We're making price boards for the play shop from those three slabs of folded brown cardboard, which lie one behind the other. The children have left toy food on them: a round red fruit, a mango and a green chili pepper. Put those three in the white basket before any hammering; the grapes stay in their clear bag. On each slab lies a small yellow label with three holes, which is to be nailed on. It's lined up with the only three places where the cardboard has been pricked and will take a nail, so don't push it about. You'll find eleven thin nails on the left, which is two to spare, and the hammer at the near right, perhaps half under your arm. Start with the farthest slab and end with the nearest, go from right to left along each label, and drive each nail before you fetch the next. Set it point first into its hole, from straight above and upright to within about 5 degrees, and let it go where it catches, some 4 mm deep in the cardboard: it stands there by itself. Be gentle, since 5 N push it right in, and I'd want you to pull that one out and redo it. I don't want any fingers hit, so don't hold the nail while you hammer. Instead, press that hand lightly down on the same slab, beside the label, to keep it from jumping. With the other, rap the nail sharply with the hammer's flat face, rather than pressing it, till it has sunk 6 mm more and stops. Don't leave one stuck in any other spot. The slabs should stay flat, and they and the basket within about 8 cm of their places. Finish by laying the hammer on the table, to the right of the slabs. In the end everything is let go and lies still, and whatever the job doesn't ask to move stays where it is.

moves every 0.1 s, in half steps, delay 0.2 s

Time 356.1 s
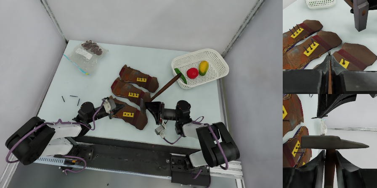C562 R510697336401507513494400502020 L483707341590512542541514410001

L536502480497512494500
L531492485501510494500
L523488494501506492500
L518480500505504491500
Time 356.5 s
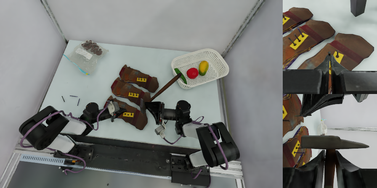C562 R510697336401507513494400502020 L485716338591520536535509407001

L518478502505504491500
L518472502507504489500
L519470504507504489500
L517470504507504489500
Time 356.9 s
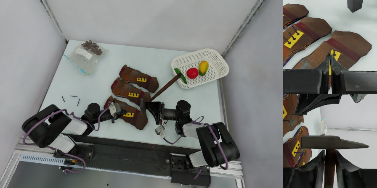C562 R510697336401507513494400502020 L485718337591522535534507406001

L517470506507504489500
L517468506509504489500
L517470504507504489500
L514474503505504491500
